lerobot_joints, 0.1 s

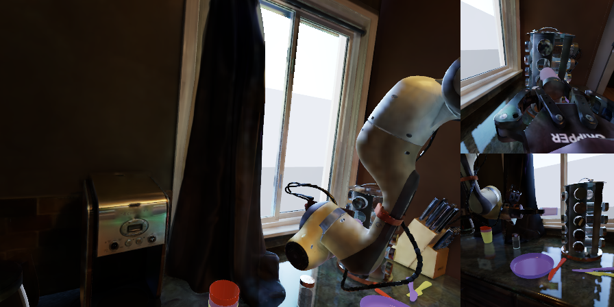R joints 14 16 -5 -138 -93 94 -27, 505 -180 224, 24 -97 -4, -97 -25 3, 44. Camera 32 588 525, 86 -50 -10, -50 -86 8
{"j1.pos": 14.2, "j2.pos": 16.2, "j3.pos": -4.8, "j4.pos": -137.8, "j5.pos": -92.5, "j6.pos": 94.4, "j7.pos": -27.3, "grip.pos": 50}

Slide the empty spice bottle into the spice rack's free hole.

{"j1.pos": 14.4, "j2.pos": 14.7, "j3.pos": -4.7, "j4.pos": -138.7, "j5.pos": -93.5, "j6.pos": 93.3, "j7.pos": -26.3, "grip.pos": 4}
